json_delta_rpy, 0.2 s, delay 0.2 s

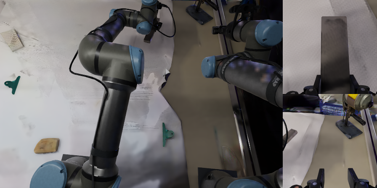R 699 -292 329, 75 14 -64, 18 -98 0, 40. L 916 30 95, 34 -9 -93, -26 -97 0, 46. Camera 77 21 897, 40 4 -92, 9 -100 -1

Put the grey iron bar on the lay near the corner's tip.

{"left": {"position": {"x": 3.4, "y": -2.0, "z": -23.7}, "rotation": {"roll": -0.2, "pitch": 0.2, "yaw": 0.0}, "grip": 0.05}}
